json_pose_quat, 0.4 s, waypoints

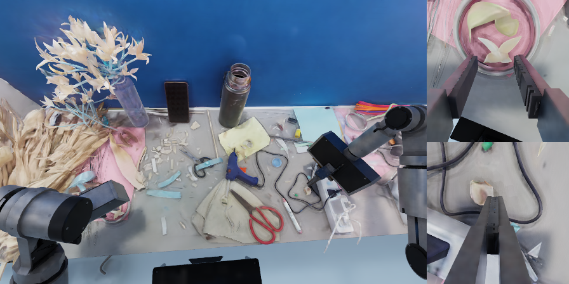R 427 -348 37, -18 12 -98, 91 41 -12, 0. L 372 274 60, 7 4 -100, 47 -88 -1, 30. Camera 306 22 622, 43 -8 -90, -7 -100 6
{"right": {"position": [0.427, -0.348, 0.037], "rotation": [0.108, -0.545, -0.831, 0.001], "gripper": 0.000}, "left": {"position": [0.372, 0.274, 0.060], "rotation": [0.013, -0.969, -0.242, -0.040], "gripper": 0.030}}

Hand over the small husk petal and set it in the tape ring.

{"right": {"position": [0.429, -0.348, 0.050], "rotation": [0.104, -0.545, -0.832, -0.002]}, "left": {"gripper": 0.029}}
